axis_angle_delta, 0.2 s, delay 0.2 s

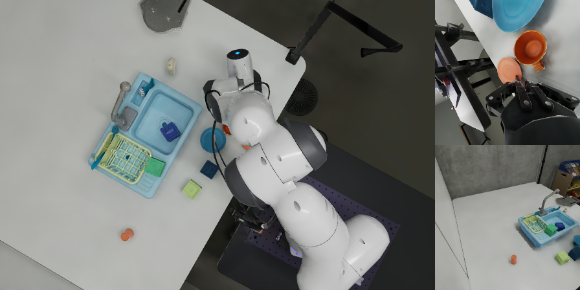R 333 -242 22, -45 41 -79, 57 -56 -61, 13. Camera 391 -66 1319, 1 -4 -100, -88 -48 1

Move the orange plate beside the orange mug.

position: 0.4 -0.1 0.1; rotation: -0.14 -0.99 0.04 0.8; gripper: 0.0
